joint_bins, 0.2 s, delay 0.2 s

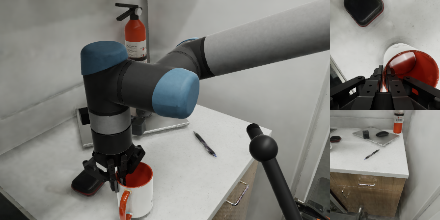R joints -166 -75 99 -115 -90 39, 519 270 106, 1 0 -100, -42 -91 -1, 5. Camera 165 543 549, 54 -67 -51, -78 -63 0

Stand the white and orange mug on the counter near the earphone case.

128 128 128 128 128 128 0
